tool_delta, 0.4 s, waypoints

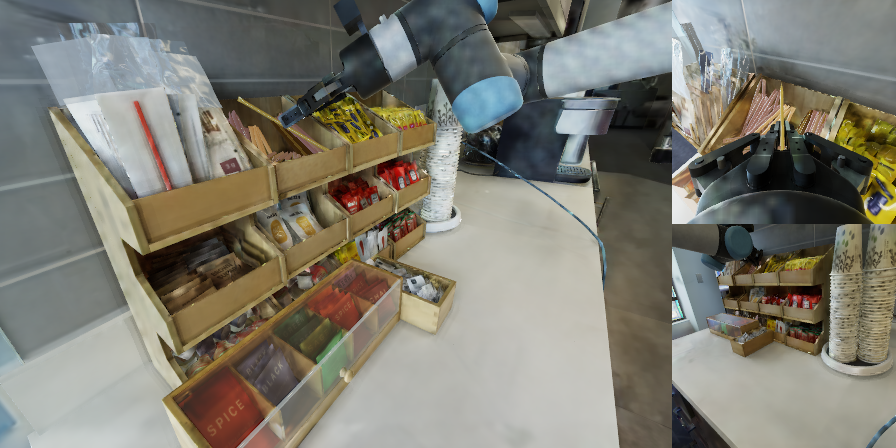R -70 42 500, -87 49 12, 13 0 99, 7. Camera 400, -1 42 91, 100 3 0

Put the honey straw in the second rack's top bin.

R493499503500499500501
